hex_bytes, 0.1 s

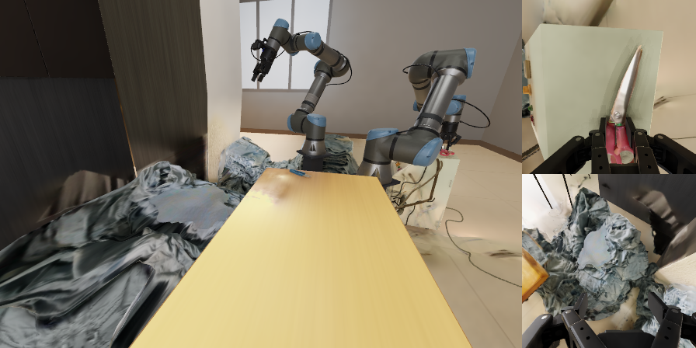R -28 -4 1305, -46 87 -19, -41 -1 91, 88. L 1149 390 1377, 7 100 4, 93 -6 -36, 31. Camera 975, 0 38 93, 100 0 0

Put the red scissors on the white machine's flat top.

8008008008008008000007F28057FC800800800FF9
